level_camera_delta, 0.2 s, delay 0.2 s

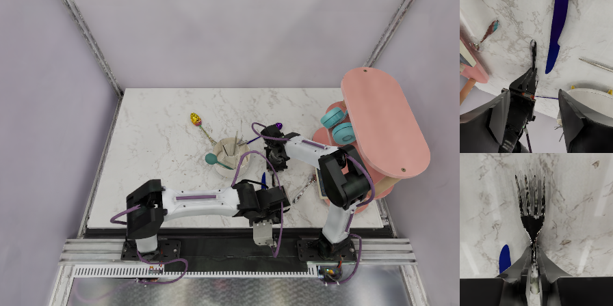R 170 941 453, -1 97 25, 100 0 1, 7. L 122 830 291, 35 91 21, -93 36 -1, 56. Camera 956, -1 87 50, 100 1 0

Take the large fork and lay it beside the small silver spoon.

R501499495498500499493 L499502500500500501501
